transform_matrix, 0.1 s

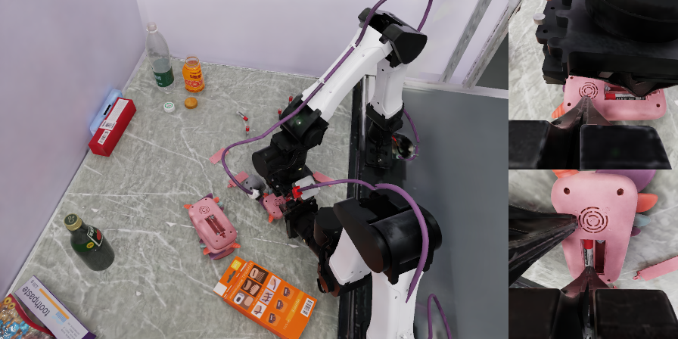R 201 -76 34, 2 11 -99, 66 -75 -7, 0. L 231 -22 39, 64 -73 -21, -75 -66 1, 0. Camera 216 461 850, 10 -58 -81, -98 -19 1
right matrix: 0.753 0.658 0.022 0.201 0.652 -0.750 0.107 -0.076 0.087 -0.066 -0.994 0.034; gripper: 0.000
left matrix: 0.143 -0.751 0.645 0.231 -0.154 -0.661 -0.735 -0.022 0.978 0.006 -0.210 0.039; gripper: 0.000

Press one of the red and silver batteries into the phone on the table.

right matrix: 0.718 0.695 -0.025 0.200 0.696 -0.717 0.048 -0.099 0.015 -0.051 -0.999 0.066
left matrix: 0.155 -0.753 0.639 0.230 -0.177 -0.658 -0.732 -0.021 0.972 0.001 -0.235 0.035
